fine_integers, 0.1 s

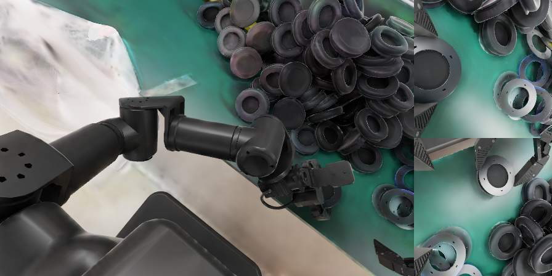R 409 -332 86, 22 38 -90, 87 -50 0, 108. L 414 -167 24, 42 -42 -80, -71 -71 0, 95. Camera 149 25 793, 23 18 -96, 62 -78 0
40872,-33174,8571,-24802,-14324,-5732,10780,41408,-16708,2433,25612,-10609,8426,9494

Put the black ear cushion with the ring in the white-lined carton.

40864,-33184,8552,-24806,-14329,-5728,10780,40979,-14746,4995,25700,-10429,8593,5419
